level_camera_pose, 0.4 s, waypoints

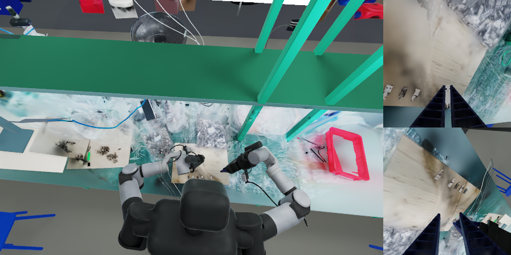R 216 1200 303, -50 86 -11, -66 -46 -59, 30. L 88 1255 369, 42 86 30, 73 -51 46, 10. Camera 1367, 2 89 45, 100 -2 0
R554800326450586489434454441030 L522814342542586530573449546010

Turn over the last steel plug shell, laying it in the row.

R548796328437577496452457423030 L521807339556580522553445564000
